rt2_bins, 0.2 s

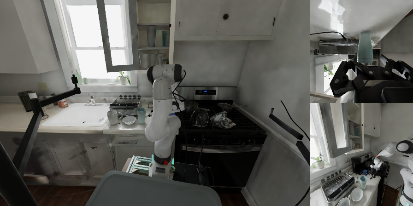R 422 187 120, 2 94 -34, -100 3 0, 88. Camera -655 -66 705, 90 17 -39, 18 -98 0

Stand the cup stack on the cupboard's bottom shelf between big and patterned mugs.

0 128 130 126 128 128 129 1
